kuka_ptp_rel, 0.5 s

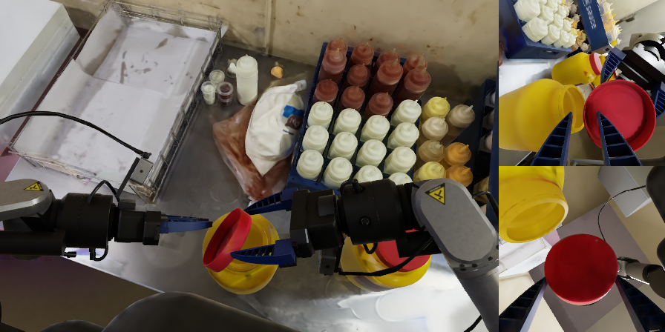R joints -44 -49 35 -102 56 -69 -128, 269 31 342, -35 86 -38, -84 -11 53, 92. L joints 9 86 -26 -129 -12 -25 -34, 268 108 289, 34 -90 -28, -28 -38 88, 33. Camera 133 -23 925, 39 13 -91, 31 -95 0

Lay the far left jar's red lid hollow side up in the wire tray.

R: GRIP(56.7)
L: PTP_REL {A1 -3.31, A2 -2.99, A3 -5.80, A4 -1.41, A5 -3.38, A6 4.15, A7 -0.10}
L: GRIP(32.8)
